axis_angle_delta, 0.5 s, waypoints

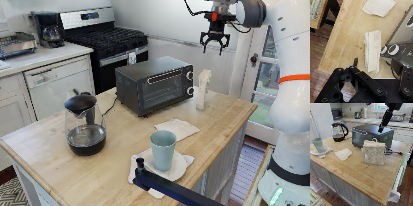R 461 -408 275, -8 36 -93, 96 28 2, 76. Camera 35 673 611, 51 -71 -48, -81 -59 0

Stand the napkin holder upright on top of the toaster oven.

position: 1.9 0.6 -0.5; rotation: 0.70 -0.63 -0.34 1.0; gripper: 7.6
